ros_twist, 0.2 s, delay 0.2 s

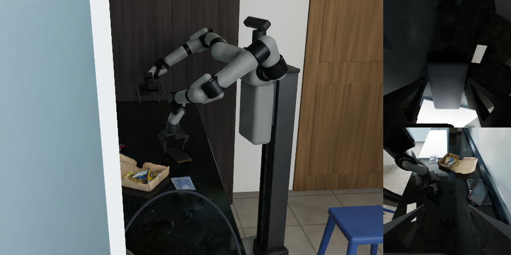R 395 -334 207, 22 79 -57, 96 -27 -1, 90. L 339 -135 19, 0 0 -100, -99 -10 0, 87. Camera 935 1691 827, -33 -88 -34, -94 35 0

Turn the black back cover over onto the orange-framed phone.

right_twist: {linear: {x: 0.000, y: 0.000, z: 0.000}, angular: {x: 0.00, y: 0.00, z: 0.00}}
right_gripper: {position: 0.090}
left_twist: {linear: {x: -0.001, y: 0.002, z: 0.152}, angular: {x: -0.01, y: 0.01, z: -0.01}}
left_gripper: {position: 0.088}
